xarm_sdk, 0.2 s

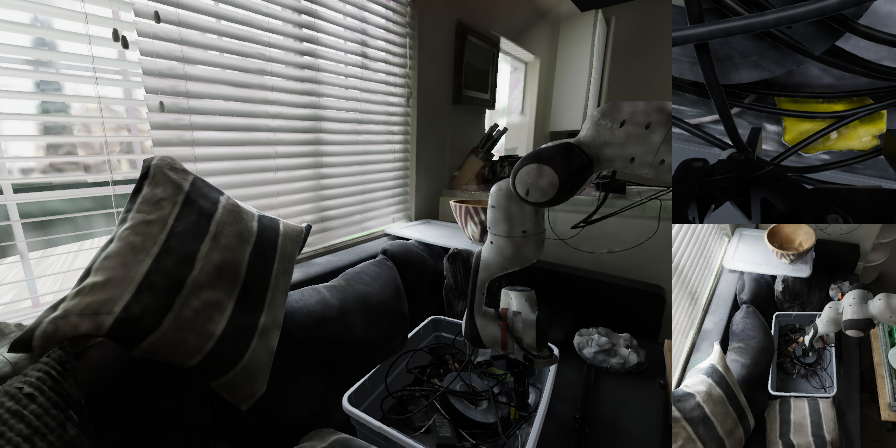R 368 -201 -303, -12 1 -99, 23 -97 -3, 87. Camera 211 690 392, 66 -72 -21, -74 -67 -3
arm.set_servo_cartesian([367.8, -201.3, -303.3, -178.1, 6.4, 13.3])
arm.set_gripper_position(843)

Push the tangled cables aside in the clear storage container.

arm.set_servo_cartesian([367.8, -209.4, -323.4, -179.9, 6.4, 14.1])
arm.set_gripper_position(839)
